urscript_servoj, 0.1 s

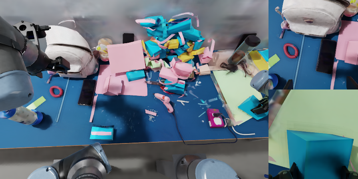R joints -127 -101 -123 -46 90 -75, 291 -668 43, 1 0 -100, 61 -79 1, 67. L joints -65 -59 -123 -74 86 15, 370 284 283, 26 4 -97, 15 -99 0, 88. Camera 69 5 743, 44 -4 -90, -4 -100 3
servoj([-2.2202, -1.7644, -2.1392, -0.8049, 1.5741, -1.3132]) # right
rq_move(59) # right
servoj([-1.1345, -1.0301, -2.1393, -1.2905, 1.5001, 0.2669]) # left
rq_move(0) # left

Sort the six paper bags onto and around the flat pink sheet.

servoj([-2.2230, -1.7321, -2.1163, -0.8604, 1.5760, -1.3148]) # right
rq_move(58) # right
